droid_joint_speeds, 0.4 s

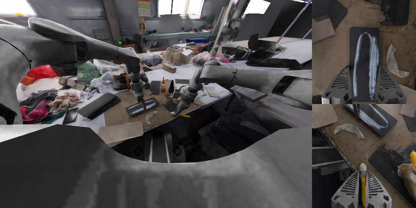R joints -16 -57 -81 -115 31 -65 46, 217 -140 21, 5 24 -97, 97 -25 -1, 23. L joints -12 26 116 -75 -75 63 -26, 301 145 24, 2 -6 -100, -84 -55 1, 107. Base. Head 0 44. Camera -238 23 561, 72 0 -69, 0 -100 0

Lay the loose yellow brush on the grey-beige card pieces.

[0.21, 0.06, -0.03, 0.13, -0.05, -0.01, 0.22, 0.87, -0.24, 0.08, -0.01, -0.15, -0.03, 0.14, -0.11, 0.17, 0.000, 0.000, 0.000, 0.00, 0.00]
